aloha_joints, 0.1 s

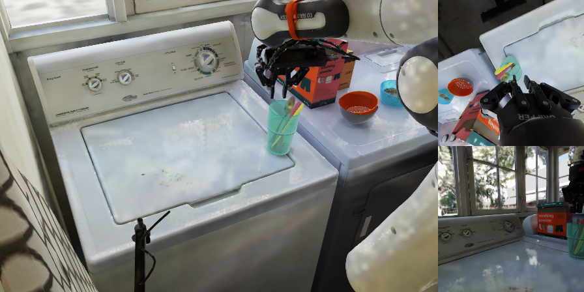R joints 3 -11 -7 -121 -4 118 20, 528 -52 201, 11 -4 -99, 39 92 1, 29. Camera -266 490 774, 71 -33 -62, -42 -91 0
[0.045, -0.190, -0.119, -2.117, -0.075, 2.058, 0.342, 0.32]

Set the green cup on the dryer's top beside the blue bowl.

[0.071, -0.188, -0.149, -2.128, -0.018, 2.069, 0.096, 0.32]
